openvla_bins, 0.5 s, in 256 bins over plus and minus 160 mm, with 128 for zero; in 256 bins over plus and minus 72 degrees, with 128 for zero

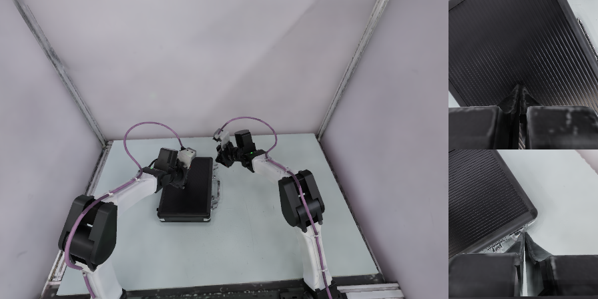R -29 43 981, -76 -2 65, 51 -64 58, 0. L -164 130 927, 33 5 94, 87 38 -32, 0. Camera 869, 0 -66 -75

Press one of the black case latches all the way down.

137 141 146 128 128 128 0 128 128 128 128 128 128 0
